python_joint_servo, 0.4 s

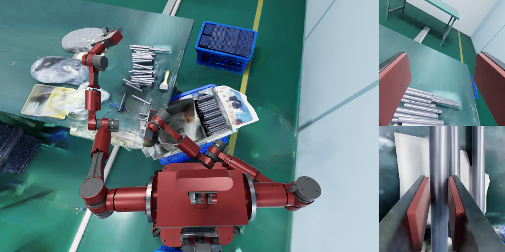R joints 162 -143 -100 -32 -13 83 -29, 423 277 52, 41 28 -87, 91 -24 35, 14. L joints -151 -79 106 -64 -32 47 -19, 894 426 309, 92 -30 -25, -16 -88 44, 51. Camera 1 35 1124, 35 0 -94, -3 -100 -1
right.servo_j([2.830, -2.489, -1.742, -0.561, -0.230, 1.449, -0.503])
right.gripper.move(0.014)
left.servo_j([-2.637, -1.375, 1.850, -1.118, -0.565, 0.820, -0.332])
left.gripper.move(0.051)

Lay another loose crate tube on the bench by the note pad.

right.servo_j([2.832, -2.490, -1.743, -0.533, -0.230, 1.425, -0.496])
right.gripper.move(0.008)
